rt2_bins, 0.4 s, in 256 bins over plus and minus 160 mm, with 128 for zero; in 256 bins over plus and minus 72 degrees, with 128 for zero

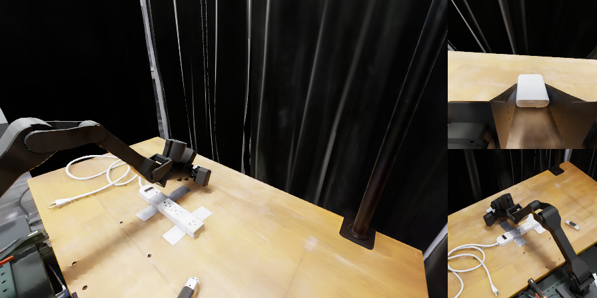R 622 53 32, 85 21 -49, 21 -98 -6, 38. Camera 206 -429 438, 70 57 -44, 63 -78 0

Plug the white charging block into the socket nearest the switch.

0 81 109 150 161 179 107 176
